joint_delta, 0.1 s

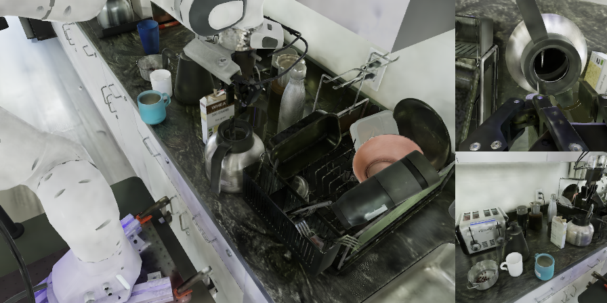R joints 4 -27 3 -140 4 114 -6, 402 62 253, 2 5 -100, -16 99 4, 40. Camera 21 -498 775, 38 59 -71, 85 -53 0

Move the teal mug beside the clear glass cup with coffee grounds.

R511483523523509458509499
